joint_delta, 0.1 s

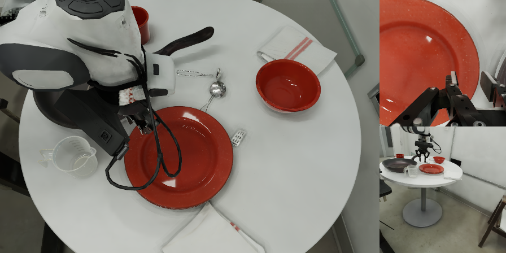R joints -22 37 16 -113 -12 148 -45, 604 -58 104, -1 5 -100, -71 70 4, 36. Camera 694 -344 640, 4 45 -89, 100 -7 1

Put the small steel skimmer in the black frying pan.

R542565485603485450518499
